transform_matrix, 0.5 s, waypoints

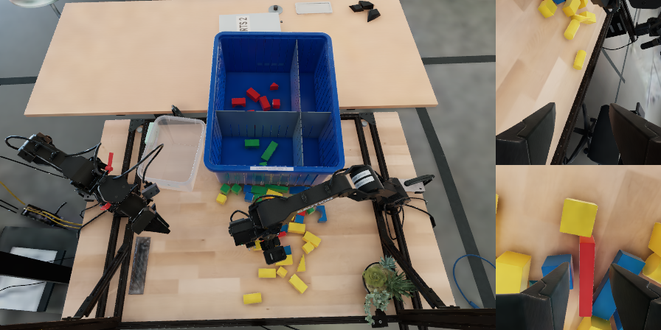R -124 -32 68, 0 0 -100, 96 28 0, 27. L -127 254 222, -42 -70 -57, -52 -33 79, 40. Camera -334 20 1026, 44 0 -90, -2 -100 -1
right matrix: -0.277 0.961 -0.001 -0.124 0.961 0.277 0.003 -0.032 0.003 0.000 -1.000 0.068; gripper: 0.027
left matrix: 0.740 -0.522 -0.425 -0.127 -0.634 -0.328 -0.701 0.254 0.227 0.787 -0.574 0.222; gripper: 0.040

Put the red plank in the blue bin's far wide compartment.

right matrix: -0.277 0.961 0.003 -0.125 0.961 0.277 0.001 -0.031 0.000 0.003 -1.000 0.027; gripper: 0.022
left matrix: 0.739 -0.523 -0.426 -0.127 -0.635 -0.329 -0.699 0.254 0.225 0.787 -0.575 0.221; gripper: 0.041
